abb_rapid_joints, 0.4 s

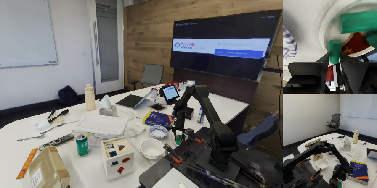R joints -35 151 94 -54 -9 22, 294 -176 36, -22 34 -91, -85 -52 1, 25. Camera -87 566 659, 67 -65 -35, -68 -73 4
MoveAbsJ [-35.4,151.4,93.5,-54.4,-8.8,21.7], vmax, fine, tool0;
g_MoveTo 25.3;

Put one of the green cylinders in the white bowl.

MoveAbsJ [-35.6,149.9,95.2,-57.7,-8.7,21.5], vmax, fine, tool0;
g_MoveTo 19.7;
